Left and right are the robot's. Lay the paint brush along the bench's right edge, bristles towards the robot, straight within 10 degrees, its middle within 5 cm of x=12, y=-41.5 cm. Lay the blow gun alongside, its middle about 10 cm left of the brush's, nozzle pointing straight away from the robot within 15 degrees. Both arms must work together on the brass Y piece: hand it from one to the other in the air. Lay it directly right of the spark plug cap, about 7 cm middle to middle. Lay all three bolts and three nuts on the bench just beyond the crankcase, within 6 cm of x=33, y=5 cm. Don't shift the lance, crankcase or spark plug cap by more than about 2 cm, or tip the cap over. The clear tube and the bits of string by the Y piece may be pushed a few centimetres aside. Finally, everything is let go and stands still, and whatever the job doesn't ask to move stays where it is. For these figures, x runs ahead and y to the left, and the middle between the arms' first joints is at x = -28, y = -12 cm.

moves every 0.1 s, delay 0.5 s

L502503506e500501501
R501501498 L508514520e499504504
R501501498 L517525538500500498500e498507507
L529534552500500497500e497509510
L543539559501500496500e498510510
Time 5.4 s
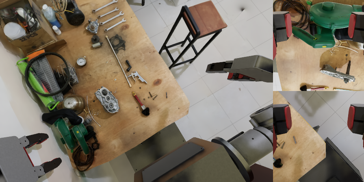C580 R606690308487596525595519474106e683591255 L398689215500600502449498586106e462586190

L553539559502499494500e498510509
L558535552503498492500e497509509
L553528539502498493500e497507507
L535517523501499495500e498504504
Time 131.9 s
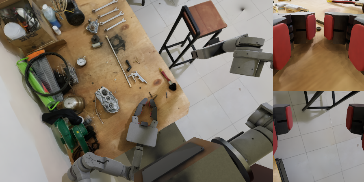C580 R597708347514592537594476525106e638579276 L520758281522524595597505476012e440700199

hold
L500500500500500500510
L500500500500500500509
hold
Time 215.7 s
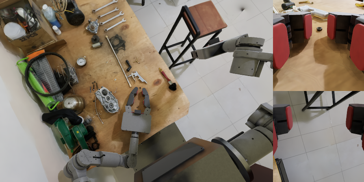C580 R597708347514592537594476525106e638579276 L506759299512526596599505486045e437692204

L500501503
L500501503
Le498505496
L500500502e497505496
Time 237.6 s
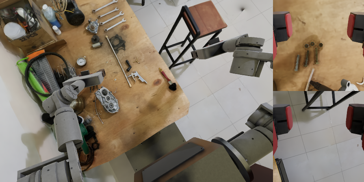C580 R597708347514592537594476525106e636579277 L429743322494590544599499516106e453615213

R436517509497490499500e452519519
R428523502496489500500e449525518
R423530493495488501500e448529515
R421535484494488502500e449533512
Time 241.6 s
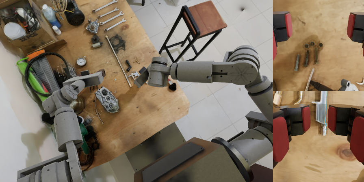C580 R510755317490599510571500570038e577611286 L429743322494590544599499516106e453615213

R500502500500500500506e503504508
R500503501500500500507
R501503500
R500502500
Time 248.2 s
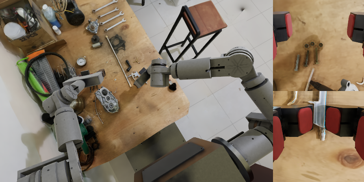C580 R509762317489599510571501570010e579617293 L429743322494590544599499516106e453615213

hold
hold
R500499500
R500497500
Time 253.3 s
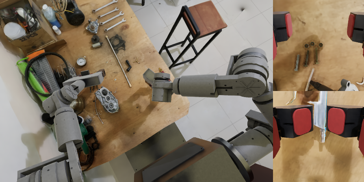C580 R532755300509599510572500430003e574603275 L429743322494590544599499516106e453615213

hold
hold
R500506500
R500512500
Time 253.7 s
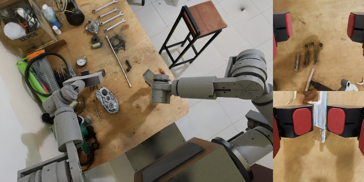C580 R532755300509599510571500430003e573604274 L429743322494590544599499516106e453615213

R499508500
R500507500
R500511500e502507512
R499509501e504507514
R500506500
R500504500
R500502500
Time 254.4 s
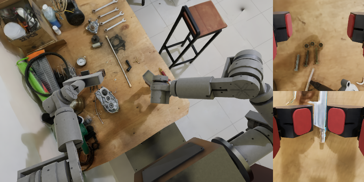C580 R532759300509599510572500430003e572606275 L429743322494590544599499516106e453615213

R500500500500500500514e505501509
Re506502511
R500499501500500500505
R501499501
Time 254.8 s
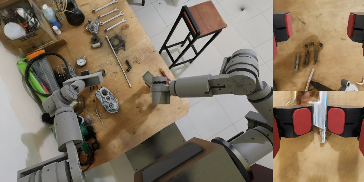C580 R532762300510599510572500430003e573608278 L429743322494590544599499516106e453615213

R500497500500500500519
R500497500500500501511
R500497500500500501518e507501510
R500496501500501500528e506503511
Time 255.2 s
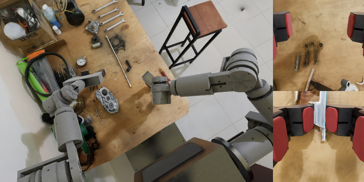C580 R532762300509599510572500430010e574609280 L429743322494590544599499516106e453615213

R499495502
R499494500501500500508
R500489500501500500510
R500485501e509496508
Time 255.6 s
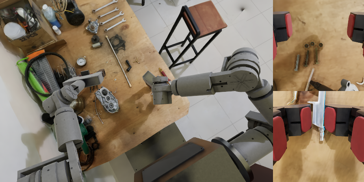C580 R532761300509599510572501430040e574608281 L429743322494590544599499516106e453615213

R499480501500500500540e511495509
R499475502500500500540
R500465501500500500530
R500456501500500500523
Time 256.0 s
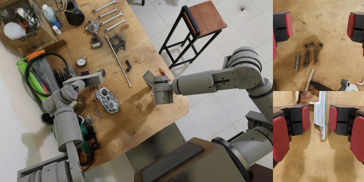C580 R532758300509599511571501430048e576607282 L429743322494590544599499516106e453615213

R500473502500500500505
R500493502
hold
hold
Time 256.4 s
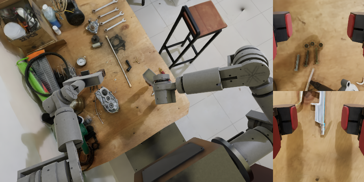C580 R532747300510599510571500430102e580604283 L429743322494590544599499516106e453615213

hold
hold
hold
hold
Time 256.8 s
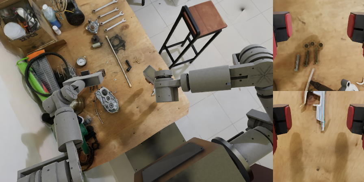C580 R532740300509599510571500430106e585598283 L429743322494590544599499516106e453615213

hold
R516492522503504499500e508494502
R559469571510514494500e526483505
R610443609515524489500e544474507
R576461568509516493500e531483504
R586457553508518494500e534483502
R615445553508525492500e546479501
R596454537506521493500e537486501
R535484509502508498500e515495500
R506498501
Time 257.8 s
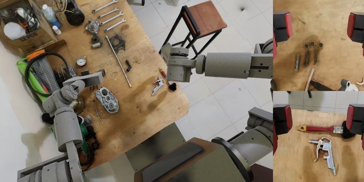C580 R563724333524595522553506415106e596592284 L429743322494590544599499516106e453615213

hold
hold
hold
hold
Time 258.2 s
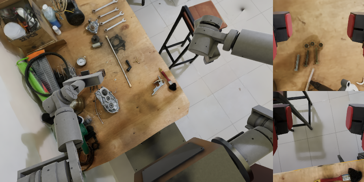C580 R597708347537590521531510405106e608587285 L429743322494590544599499516106e453615213

hold
hold
hold
hold
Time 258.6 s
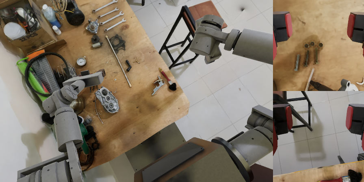C580 R597708347537590521531510405106e609587285 L429743322494590544599499516106e453615213

hold
hold
hold
hold
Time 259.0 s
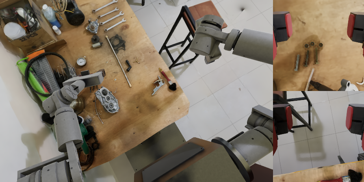C580 R597708347537591521531510405106e609587285 L429743322494590544599499516106e453615213

hold
hold
hold
hold
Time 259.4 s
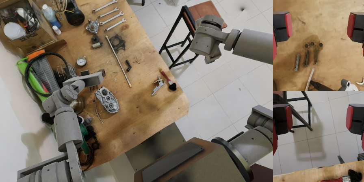C580 R597708347537591521531510405106e609587285 L429743322494590544599499516106e453615213

done
